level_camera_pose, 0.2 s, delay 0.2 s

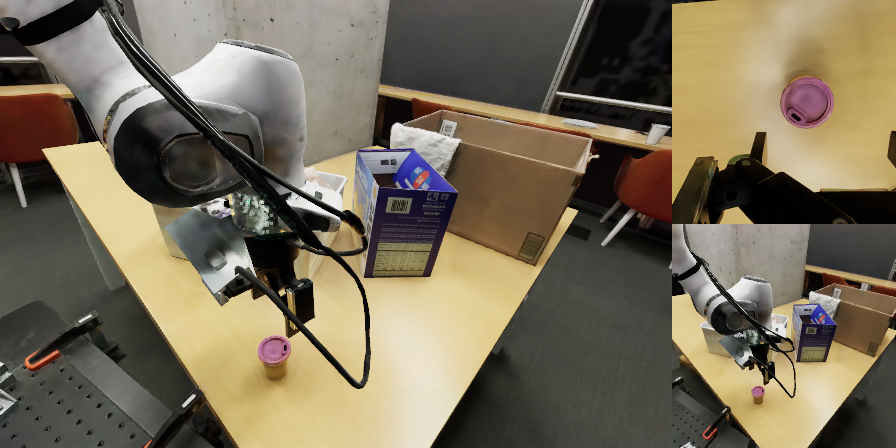R -68 357 320, 0 100 0, -67 0 74, 88. Camera 475, 3 52 85, 100 -7 0
R483589330500600500433500574088

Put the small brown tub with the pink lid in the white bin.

R483600327500600500433500574088
